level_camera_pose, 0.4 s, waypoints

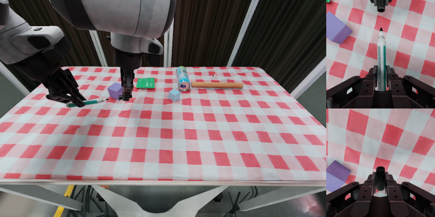R -124 275 339, -23 97 -7, 27 -1 -96, 14. L -264 269 301, 26 96 7, 26 0 -97, 14. Camera 369, 1 71 70, 100 -1 0
R469569335477597493527499404014 L434567325526596507526500403014

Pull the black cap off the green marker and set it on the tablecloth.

R507569334477597493527499404000 L444569329527596507527500404000
